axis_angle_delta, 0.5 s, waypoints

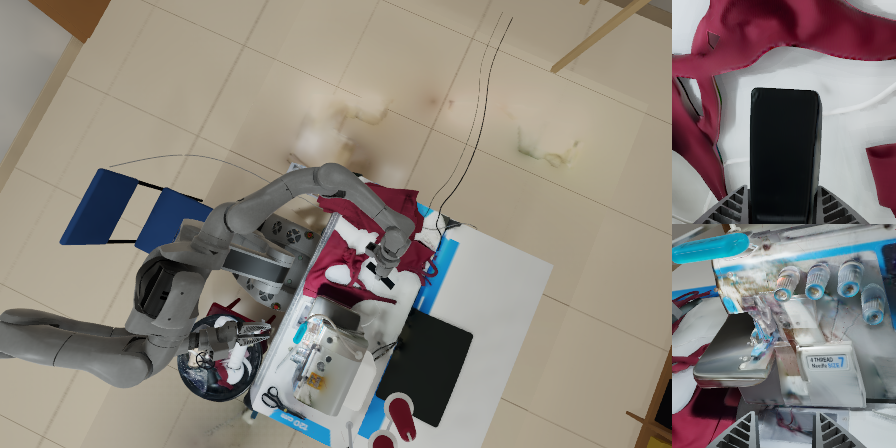R 206 -168 184, 80 32 -50, 23 -94 -24, 33. L 556 226 76, 20 -40 -90, 27 90 -34, 39. Camera 310 282 1206, -3 6 -100, 91 42 0

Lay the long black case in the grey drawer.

right gripper: 3.4
left position: -8.7 6.2 0.6; rotation: 0.33 -0.32 0.89 10.5; gripper: 3.2
